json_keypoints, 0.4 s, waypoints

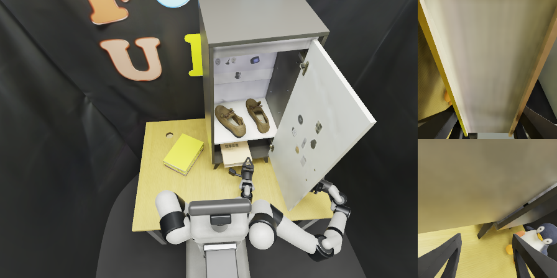R 272 -461 271, 61 75 -26, 69 -34 64, 53. L 446 -212 157, 98 -19 1, -1 0 100, 44. Camera -195 23 1364, 56 0 -83, -4 -100 -3
{"right": {"points": [199.2, -551.1, 301.9, 247.1, -448.4, 248.2, 297.3, -473.4, 294.3]}, "left": {"points": [328.6, -189.4, 156.6, 446.3, -212.0, 189.2, 446.6, -212.2, 125.5]}}

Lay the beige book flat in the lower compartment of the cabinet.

{"right": {"points": [199.8, -550.4, 300.4, 247.1, -447.2, 246.9, 298.3, -472.8, 293.7]}, "left": {"points": [327.0, -189.8, 155.3, 445.7, -212.6, 199.0, 443.9, -212.4, 106.8]}}
